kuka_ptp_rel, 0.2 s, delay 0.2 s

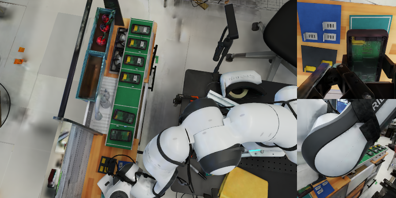R joints 15 60 17 -92 -46 154 56, 588 368 81, 17 3 -99, -14 99 0, 59. Camera 455 201 1291, 5 -24 -97, -98 -19 0

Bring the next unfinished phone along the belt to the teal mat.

PTP_REL {A1 0.51, A2 2.16, A3 -0.40, A4 1.98, A5 -0.15, A6 0.32, A7 0.02}
GRIP(18.2)
